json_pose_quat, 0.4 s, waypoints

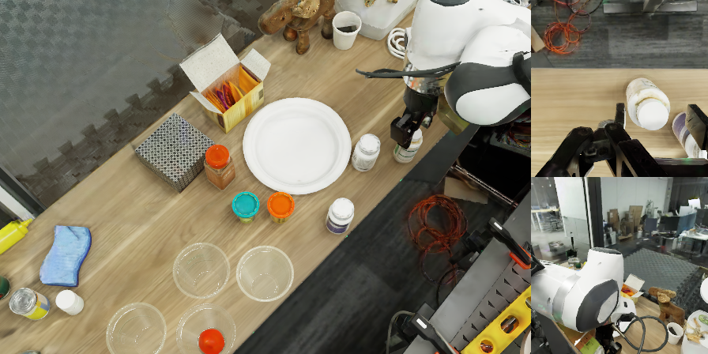R 436 -131 98, -15 0 -99, 0 100 0, 53. Camera 289 415 989, 29 -29 -91, -71 -71 0
{"arm": {"position": [0.436, -0.131, 0.098], "rotation": [0.073, 0.001, -0.997, -0.002], "gripper": 0.053}}

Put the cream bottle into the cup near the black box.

{"arm": {"position": [0.437, -0.132, 0.099], "rotation": [0.071, -0.001, -0.997, 0.001]}}
